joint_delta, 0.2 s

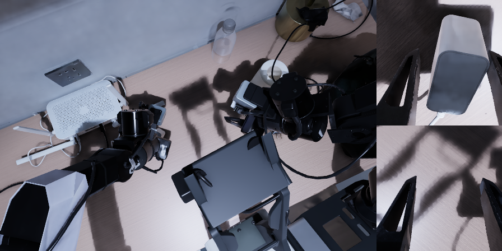R joints 48 77 -33 -25 -24 -10, 308 -134 178, 58 38 -72, 55 -84 0, 46. L joints -39 114 -71 0 15 20, 359 68 36, 23 -24 -94, -73 -69 0, 46. Camera 242 25 735, 15 -8 -99, -48 -88 0

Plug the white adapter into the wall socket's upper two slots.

R500500500500500500501 L481551339700532462501
